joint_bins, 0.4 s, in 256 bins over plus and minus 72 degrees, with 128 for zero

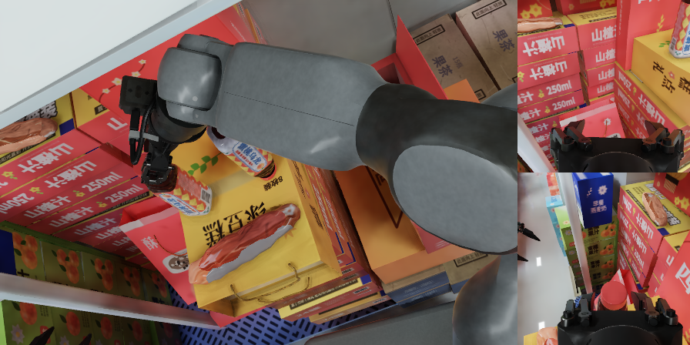R joints 83 76 -105 89 121 -25 -33, 488 166 195, 15 68 -72, 98 -21 0, 56. L joints 135 -48 -113 -122 -53 34 48, 298 455 39, 76 -30 -58, -38 -93 0, 89. Camera 76 -224 890, 42 26 -87, -20 -91 -36

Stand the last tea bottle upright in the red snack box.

127 129 128 128 128 129 129 0 128 128 128 128 128 128 128 255
